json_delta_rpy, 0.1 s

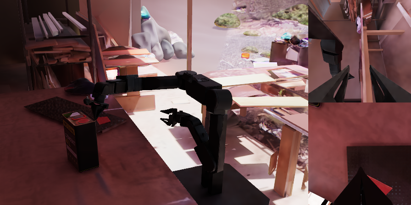R 760 -28 87, 28 17 -94, 51 -86 0, 0. L 332 -98 13, 66 -75 1, 0 -1 -100, 50. Base. Camera 1075 1705 808, -34 -88 -34, -93 36 0

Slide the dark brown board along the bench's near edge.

{"base": {"forward": 4.7, "left": -1.6, "turn_left": 0.1}}
